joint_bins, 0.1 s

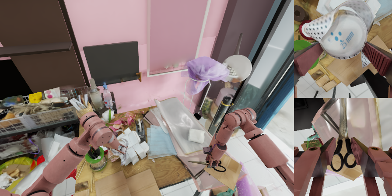R joints -73 76 87 -93 25 107 -61, 416 -328 89, -1 0 -100, 99 -15 -1, 31. L joints -104 -119 125 -99 17 106 -26, 445 154 163, 24 -10 -96, -35 -94 1, 75. Torso joints 275. Base. Camera 57 0 823, 78 0 -63, 0 -100 0

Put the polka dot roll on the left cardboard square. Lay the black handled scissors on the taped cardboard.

125 117 131 128 138 125 111 0 138 137 145 117 123 129 128 199 128 128 128 128
